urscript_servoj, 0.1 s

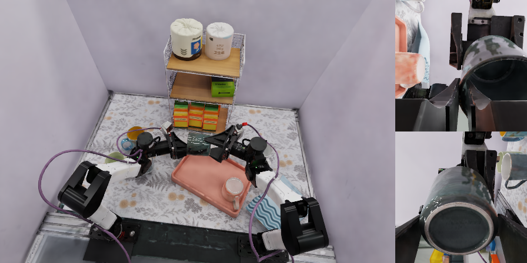R joints 18 84 44 40 -49 90, 309 -42 262, 38 93 -1, 1 -1 -100, 86. L joints -23 92 40 51 46 -92, 306 19 220, 37 -93 -2, 5 0 100, 8. Camera -115 -27 968, 56 4 -83, 10 -99 3
servoj([0.3194, 1.4713, 0.7604, 0.7029, -0.8603, 1.5623]) # right
rq_move(13) # right
servoj([-0.4020, 1.6064, 0.6940, 0.8859, 0.8101, -1.5991]) # left
rq_move(232) # left

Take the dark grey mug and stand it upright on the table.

servoj([0.3156, 1.4709, 0.7651, 0.6967, -0.8654, 1.5798]) # right
rq_move(0) # right
servoj([-0.3959, 1.5897, 0.6838, 0.8891, 0.8154, -1.5758]) # left
rq_move(255) # left
